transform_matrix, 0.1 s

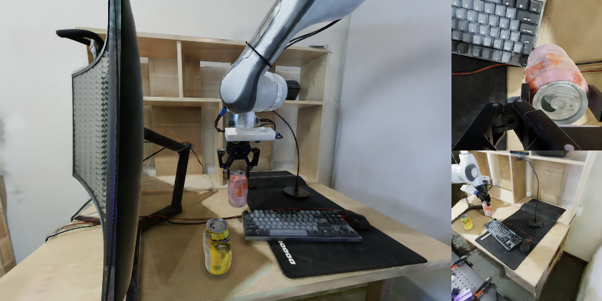R 550 262 186, 12 -1 -99, -1 100 -2, 64. Camera 13 388 367, 97 -15 -16, -15 -99 0
matrix: -0.993 -0.007 0.119 0.550 -0.009 1.000 -0.014 0.262 -0.119 -0.015 -0.993 0.186; gripper: 0.064

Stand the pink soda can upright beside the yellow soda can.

matrix: -0.991 -0.002 0.137 0.511 -0.003 1.000 -0.005 0.335 -0.137 -0.006 -0.991 0.184
